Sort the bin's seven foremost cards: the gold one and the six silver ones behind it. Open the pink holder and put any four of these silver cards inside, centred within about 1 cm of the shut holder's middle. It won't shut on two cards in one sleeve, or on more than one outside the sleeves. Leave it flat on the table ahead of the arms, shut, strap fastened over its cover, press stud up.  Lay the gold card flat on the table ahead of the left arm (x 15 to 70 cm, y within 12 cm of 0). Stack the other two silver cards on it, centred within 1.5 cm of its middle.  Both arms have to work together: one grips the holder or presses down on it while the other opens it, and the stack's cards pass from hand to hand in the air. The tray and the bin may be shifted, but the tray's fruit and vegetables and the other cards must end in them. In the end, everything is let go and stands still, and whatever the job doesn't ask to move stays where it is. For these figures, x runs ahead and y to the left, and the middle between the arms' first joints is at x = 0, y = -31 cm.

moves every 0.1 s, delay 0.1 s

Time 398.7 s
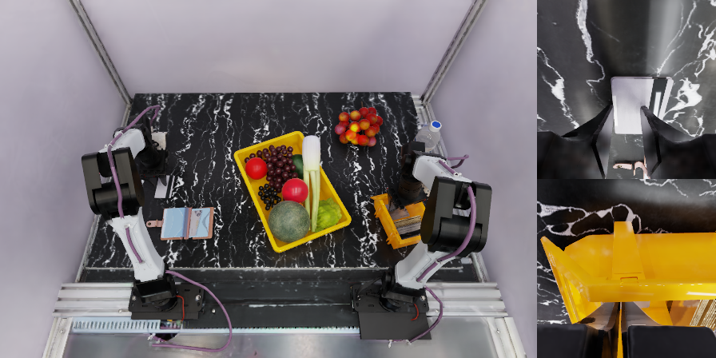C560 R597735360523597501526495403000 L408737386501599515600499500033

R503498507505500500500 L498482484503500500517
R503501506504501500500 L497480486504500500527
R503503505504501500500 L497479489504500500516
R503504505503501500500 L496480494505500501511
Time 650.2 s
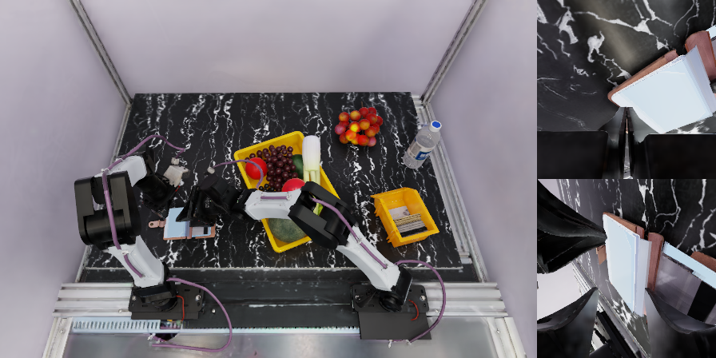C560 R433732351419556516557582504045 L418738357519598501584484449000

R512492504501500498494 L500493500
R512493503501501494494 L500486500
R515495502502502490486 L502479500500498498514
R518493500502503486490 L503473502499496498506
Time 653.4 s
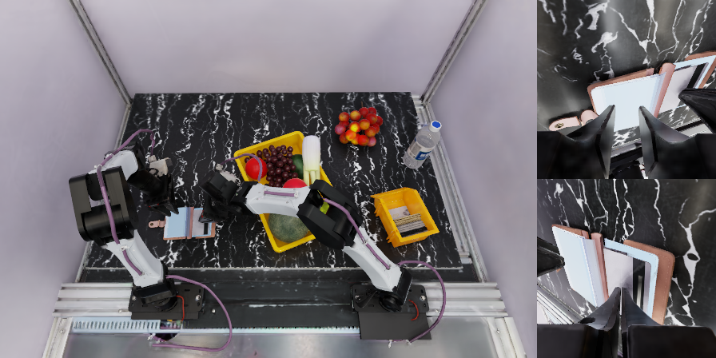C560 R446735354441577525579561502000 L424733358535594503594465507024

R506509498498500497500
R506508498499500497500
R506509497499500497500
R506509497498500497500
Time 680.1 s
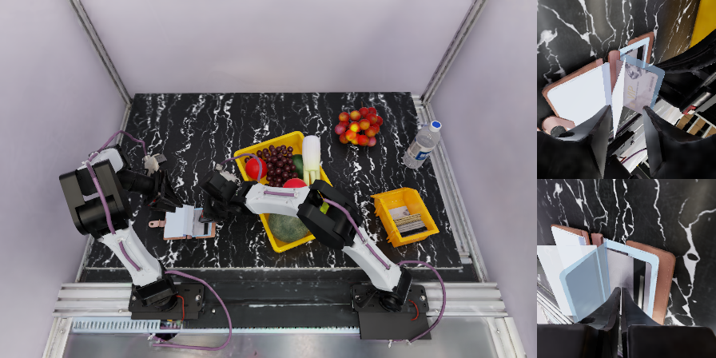C560 R445735354441577525580560502000 L430724359569572507571430508032

R505508498 L503515500500503503500
R506508498499500497500 L503515499500503503500
R506508498499500497500 L503515499500503503500
R506508498499500497500 L503515500500503503500
R506508498499500497500 L503515499500503503500
R505508498 L503515499500503503500
R505508498499500497500 L503515500500503503500
R505508498 L503515500500503503500
R506508498 L503515500501503503500
R506508498 L503515500501503503500
R506508498 L499512499500503505500
R505508498 L496508499500503506500
R505508498 L492507498500503508500
R506508498 L488505499500503510500
R506508498 L484507498500503514500
R505508498 L479508498499503518500
R505508498499500497500 L476510498499502520500
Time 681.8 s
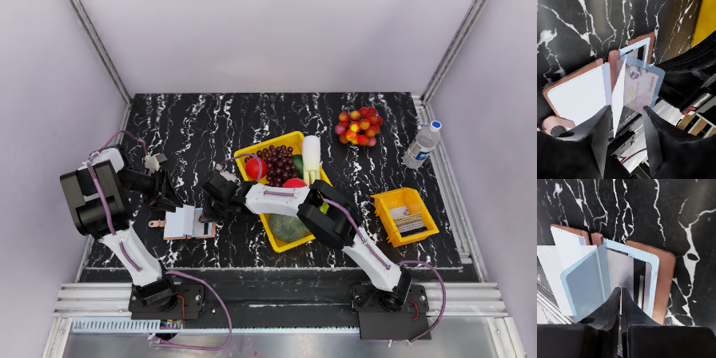C560 R446735354441577525580560502000 L430724359568573506573432508032

R506508498499500497500 L472511498499502523500
R506508498499500497500 L470512498499501524500
R506508498499500497500 L468512498500501525500
R506508498499500497500 L468511499501500525500
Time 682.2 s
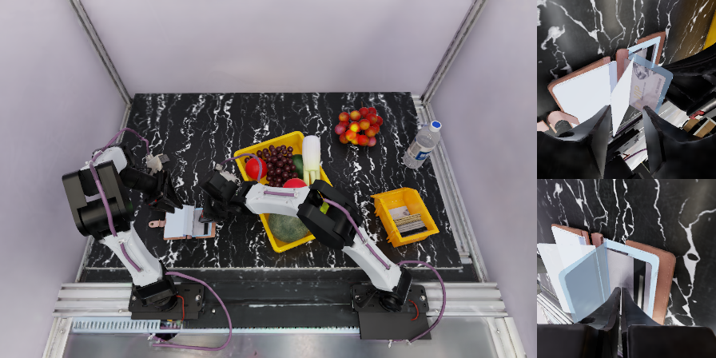C560 R445735354441577525580560502000 L429726358562579503578438508032

R506508498499500497500 L468511499501500524500
R506508498499500497500 L471510498501500521500
R506508498499500497500 L473509499500500518500
R506508498499500497500 L474508499501500515500
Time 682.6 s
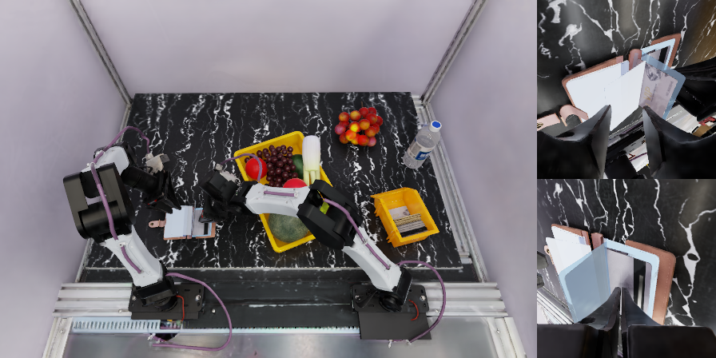C560 R445735354441577525580560502000 L428727358554584503584446507032

R506508498499500497500 L475507499501500514500
R506508498499500497500 L476506500501500514500
R506508498499500497500 L476506500501500513500
R506508498499500497500 L478505499501500512500
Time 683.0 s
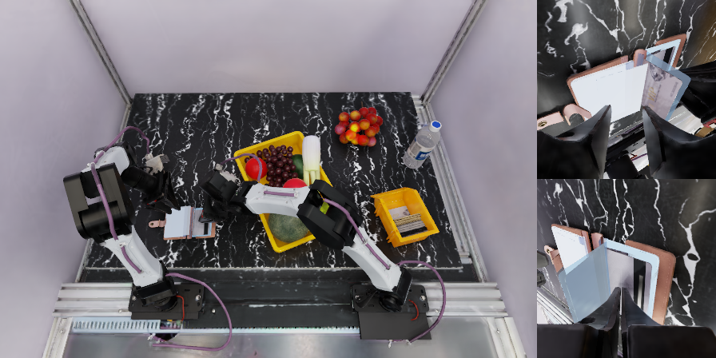C560 R445735354441577525580560502000 L426727358551586503585449507032

R506508498499500497500 L481504498501500510500
R505508498499500497500 L485504498500500508500
R506508498499500497500 L488504497499500506500
R506508498499500497500 L493504497498500504500
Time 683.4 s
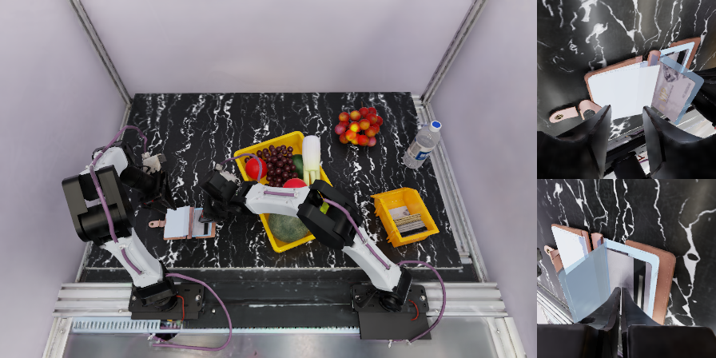C560 R445735354441577525580560502000 L423728359545589504589455506032

R506508498499500497500 L497502498
R506508498499500497500 L500501498
R506508498499500497500
R506508498499500497500
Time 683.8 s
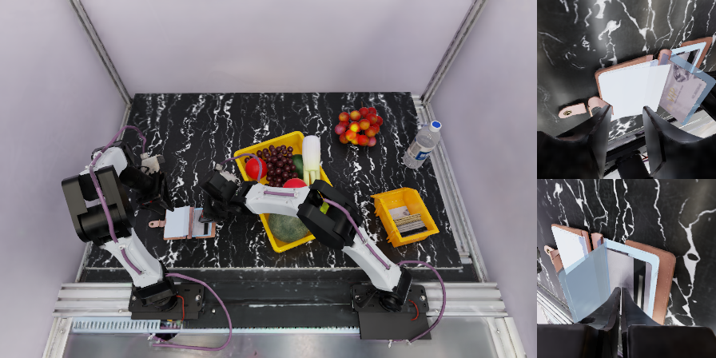C560 R445735354441577525580560502000 L421728358542591504591458506032

R506508498499500497500 L502500499
R506508498499500497500
R506508498499500497500
R506508498499500497500
R506508498499500497500
R506508498499500497500
R506508498499500497500
R506508498499500497500 L507501500499500502500
R506508498499500497500 L511502500499500506500
R506508498499500497500 L518503501499500511495
R506508498499500497500 L522503505500500517495
R506508498499500497500 L520503508502499519494
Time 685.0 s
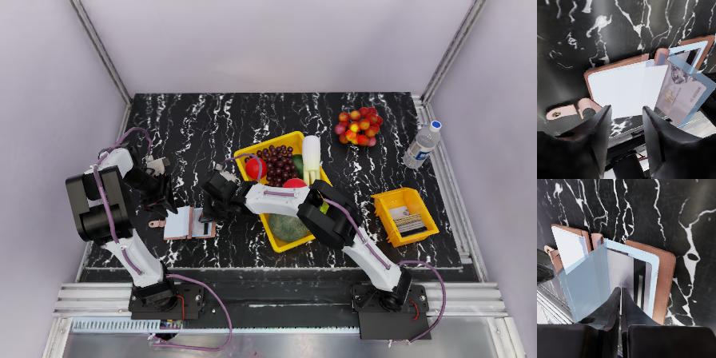C560 R445735354441577525580560502000 L425730356538592499592462507030

R506508498499500497500 L515505511503497519500
R506508498499500497500 L506509510503496514500
R506508498499500497500 L499512510503496510500
R506508498499500497500 L494512509504496506500
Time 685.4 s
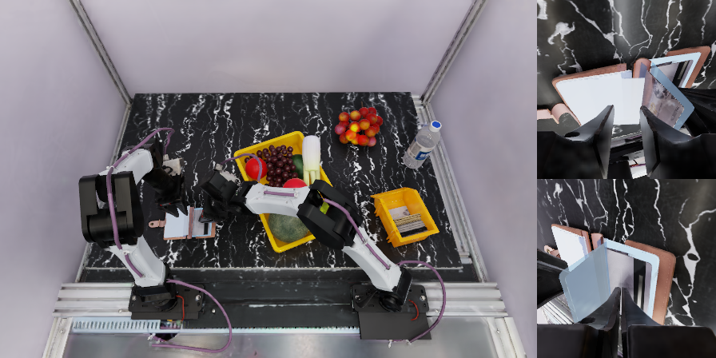C560 R445735354441577525580560502000 L432732357526597498596474505026

R506508498499500497500 L493513508504498505500
R506508498499500497500 L491513507503498504500
R506508498499500497500 L489512507503499503500
R506508498499500497500 L487510507502499503500
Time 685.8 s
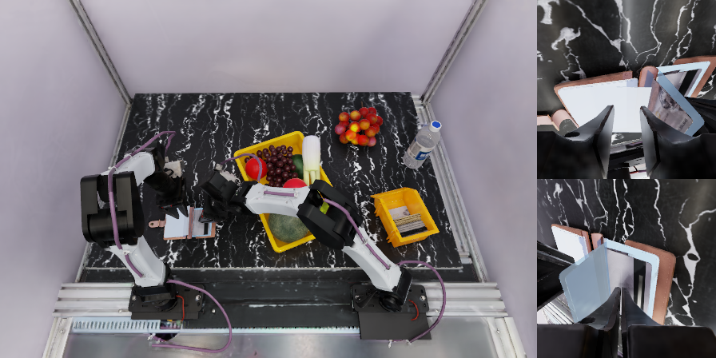C560 R445735354441577525580560502000 L431734357524597499597476507026

R506508498499500497500 L484510506502499503500
R506508498499500497500 L483509505501500503500
R506508498499500497500 L483508504501501503500
R506508498499500497500 L483507503501502503500
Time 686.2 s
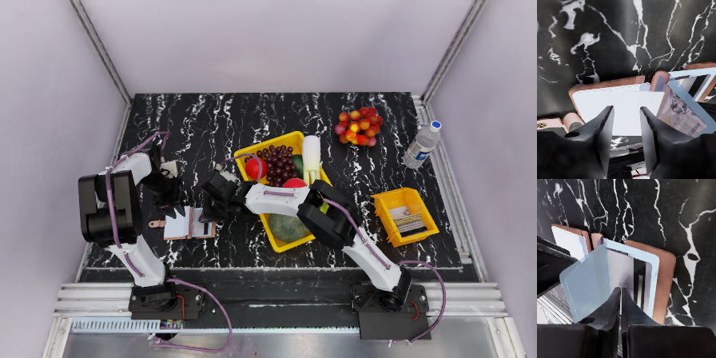C560 R445735354441577525580560502000 L428735357523597501597477509026

R506508498499500497500 L483506503501502503500
R506508498499500497500 L486506504501502503500
R506508498499500497500 L489506504501502503500
R506508498499500497500 L492498505501502501500
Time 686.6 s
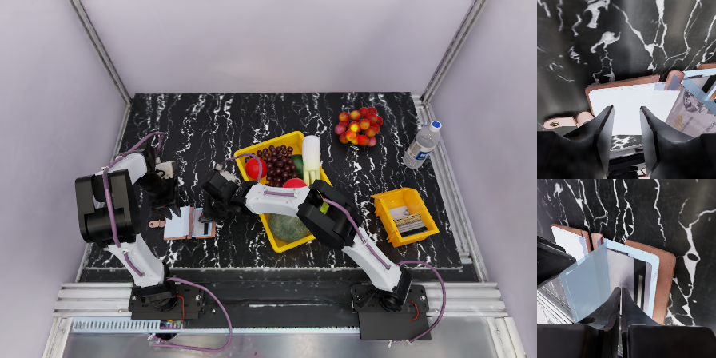C560 R445735354441577525580560502000 L425736357523597501597477509026

R506508498499500497500 L493490505
R506508498499500497500 L493485506501501499500
R506508498499500497500 L494481507
R506508498499500497500 L495483508503501499500
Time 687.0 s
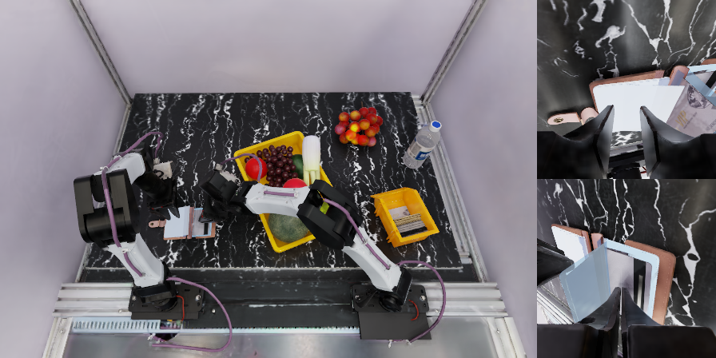C560 R445735354441577525580560502000 L424735356524597500597477509026

R506508498499500497500 L497488507503501499500
R506508498499500497500 L498491506503501499500
R506508498499500497500 L498491508504501500500
R506508498499500497500 L498491509504501500500
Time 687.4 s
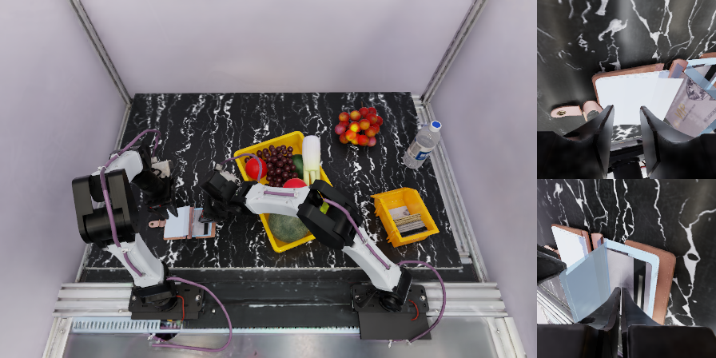C560 R445735354441577525580560502000 L424733356524597499597476509026

R506508498499500497500 L498491510504501500500
R506508498499500497500 L498492509504501500500
R506508498499500497500 L498494507503501500500
R506508498499500497500 L499497503
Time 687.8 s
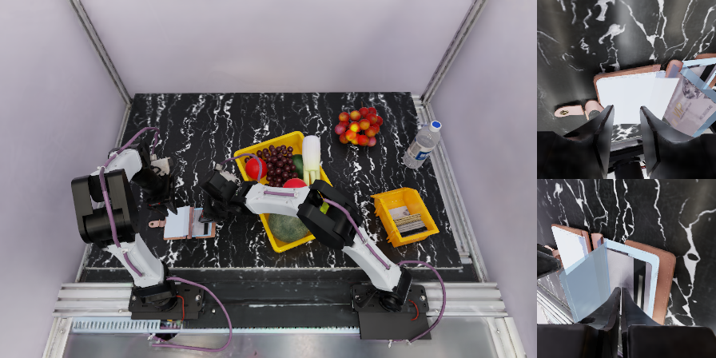C560 R445735354441577525580560502000 L423731358525597501597475508026

R506508498499500497500
R506508498499500497500
R506508498499500497500
R506508498499500497500
R506508498499500497500
R506508498499500497500
R506508498499500497500
R506508498499500497500
R506508498499500497500
R507500498499500497500
R509493498499500497500
R511484499499500497500 L505497500501500497488
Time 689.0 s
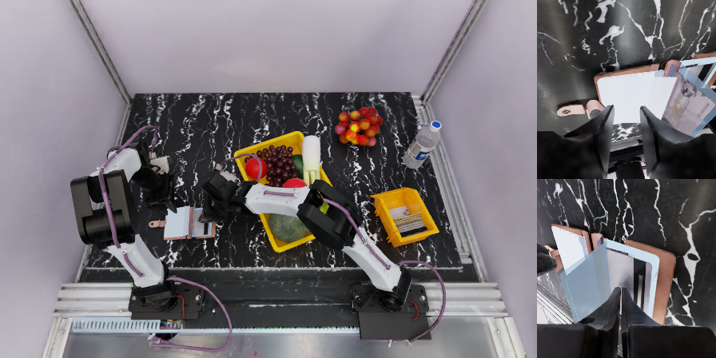C560 R445735354441577525580560502000 L423731358525597502597475507026

R513475499499500497500 L510493501501500493488
R526457500 L518488501501500489477
R537439501499500499500 L523484501501500486485
R545423504 L528486501501500487492
